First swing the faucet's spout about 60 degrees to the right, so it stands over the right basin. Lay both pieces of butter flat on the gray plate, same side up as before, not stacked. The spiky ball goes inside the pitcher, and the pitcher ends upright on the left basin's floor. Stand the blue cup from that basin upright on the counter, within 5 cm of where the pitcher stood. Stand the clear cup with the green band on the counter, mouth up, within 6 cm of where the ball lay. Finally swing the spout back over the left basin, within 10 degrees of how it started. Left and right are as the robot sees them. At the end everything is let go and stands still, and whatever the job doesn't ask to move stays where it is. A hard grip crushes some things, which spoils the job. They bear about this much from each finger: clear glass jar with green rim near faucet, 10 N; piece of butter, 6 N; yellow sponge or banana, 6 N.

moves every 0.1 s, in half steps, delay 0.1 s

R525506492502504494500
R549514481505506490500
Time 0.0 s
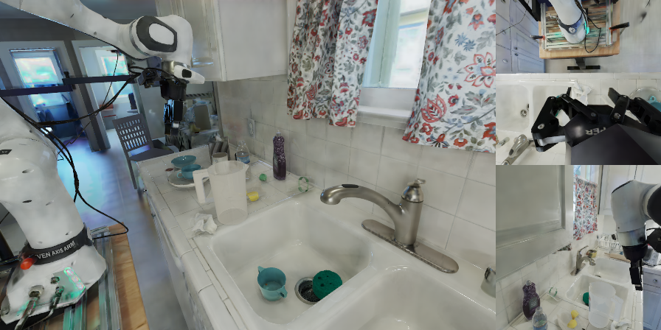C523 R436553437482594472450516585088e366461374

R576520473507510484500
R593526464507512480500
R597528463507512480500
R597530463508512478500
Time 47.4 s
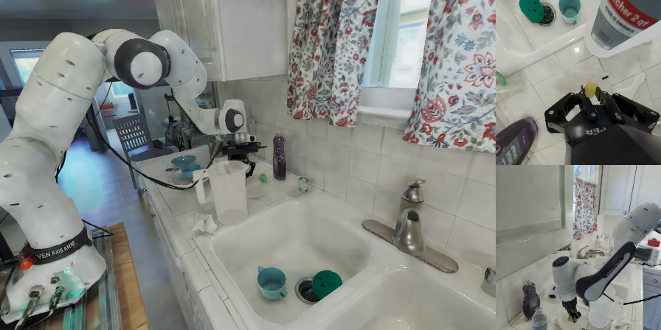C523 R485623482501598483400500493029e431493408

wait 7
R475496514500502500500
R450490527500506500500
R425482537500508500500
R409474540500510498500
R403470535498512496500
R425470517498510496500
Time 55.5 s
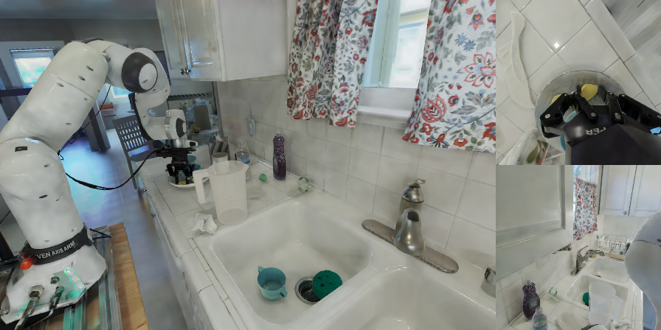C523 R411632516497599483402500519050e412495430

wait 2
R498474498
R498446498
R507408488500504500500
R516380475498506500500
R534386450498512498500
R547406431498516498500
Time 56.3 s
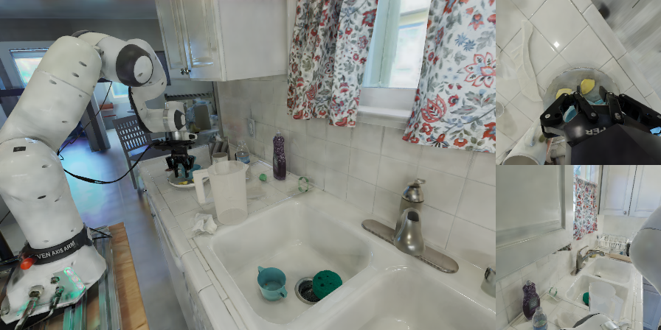C523 R413619517497599486403500523050e411489425

R554430418498518498500
R537458430498512500500
R537464432500514500490
R535464436502514500490
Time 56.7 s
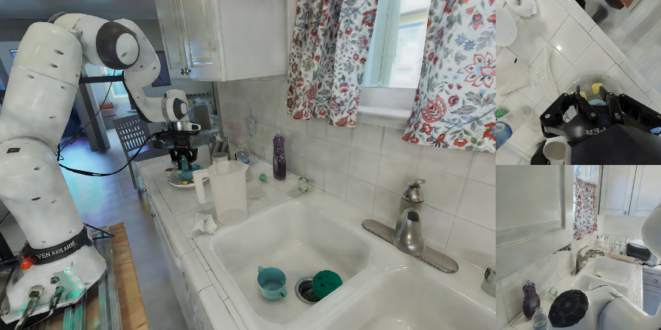C523 R420610508498599486405503531049e408481417

R543460435504518500493
R534466450504514500500
R538462448506514498500
R540460449506514498500
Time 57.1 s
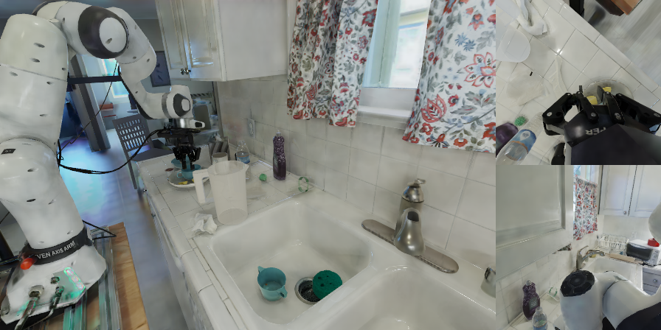C523 R428605499498599486409504541040e406475410

R546456441508518499500
R535464454506512498500
R540464451506514498500
R542462449506514496500
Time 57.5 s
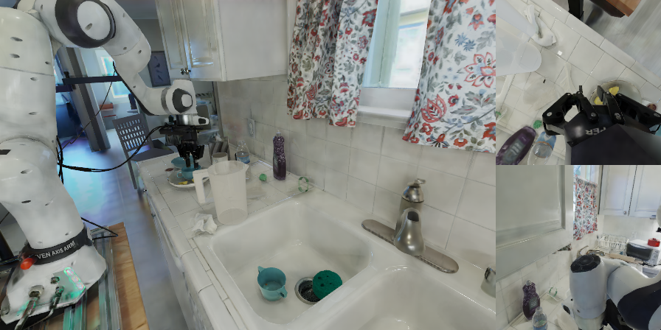C523 R435600491498599488413504549040e402471404

R550458443508518497500
R541466457508512499500
R543462453508512499500
R544460451506514496500
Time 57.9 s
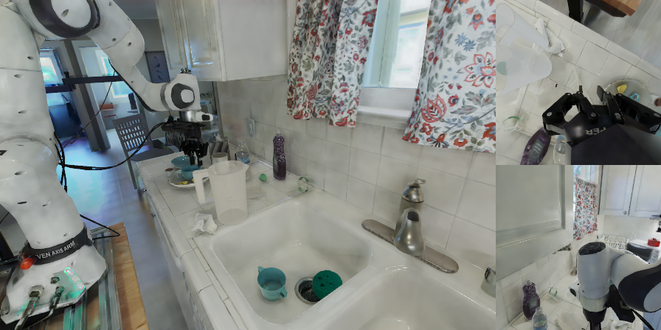C523 R442595483498599490418505557040e397467399

R550458445506518496500
R539466459506512496500
R541464457506512498500
R543462453508514499500
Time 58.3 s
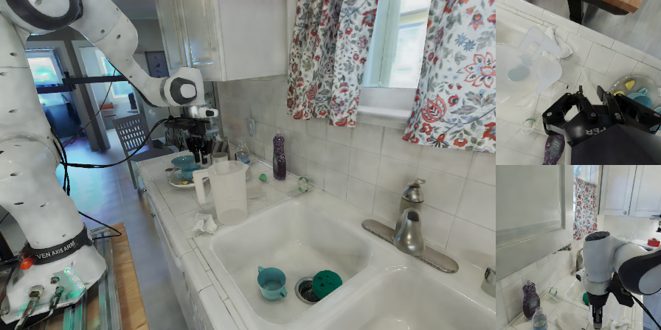C523 R449590476500600491424505565040e393465394

R550456445508516499500
R539464457506512498500
R539462455506512496500
R535464458504512498500
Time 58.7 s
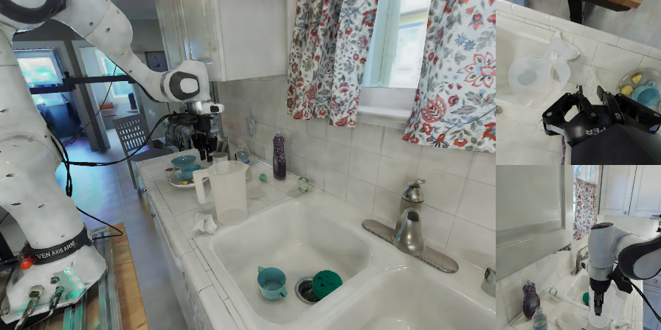C523 R456585468501600494431505572040e389463391

R535466458504512498500
R533468460504510500500
R522476471504506500500
R516478477502504502500
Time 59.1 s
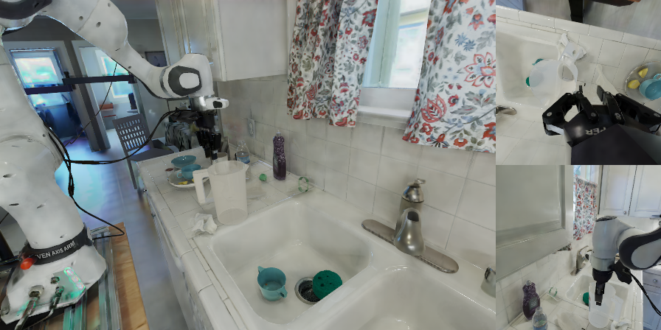C523 R462581462503600496437505577040e386462388

R511482483502504502500
R509482485
R509484485502502504500
R507486484502502504500
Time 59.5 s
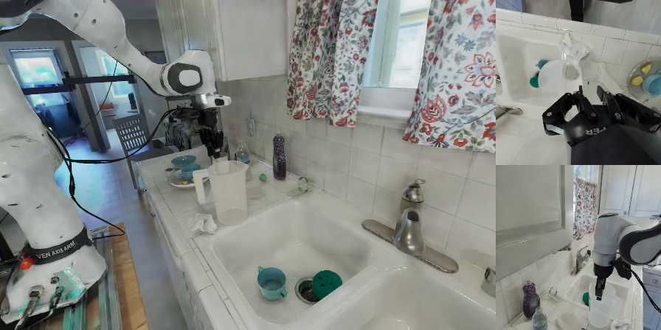C523 R465579460504600496439505579040e384462387

R507486484
R505486486502502504500
R505486488
R501488492
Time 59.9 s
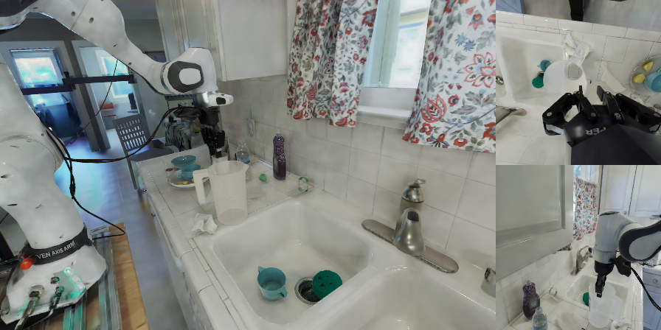C523 R467578458504600497441505581040e384461387

R496490496
R494494498
R494494500500496504500
R496496500
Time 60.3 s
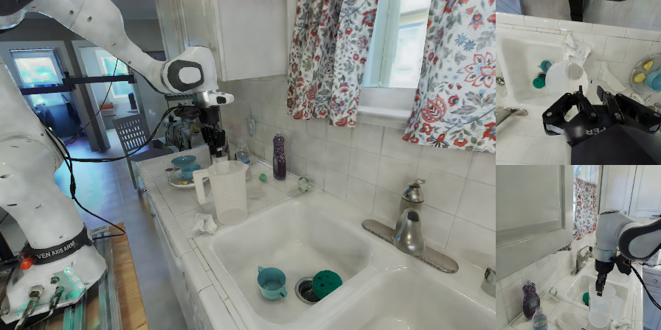C523 R467577457503600497441504581040e383461386

R500496500
hold
hold
hold
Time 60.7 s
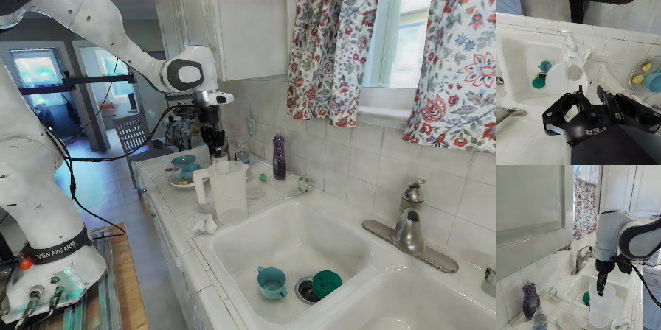C523 R466577457503600497441504580040e383461386

R502498504
R502498504
R502498504
hold
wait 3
